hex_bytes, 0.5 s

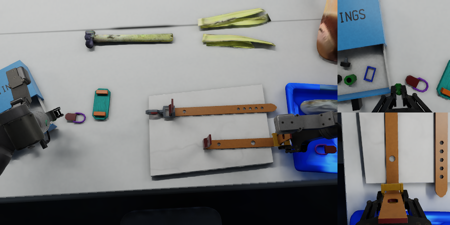R 317 792 153, -40 92 -3, -7 1 100, 37. L -332 778 218, -17 92 36, 90 0 43, 10. Camera 850, 0 96 28, 100 0 0

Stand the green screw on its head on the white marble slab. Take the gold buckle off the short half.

85D809772800800800A8D5FFA3C7437627DF97CFFF
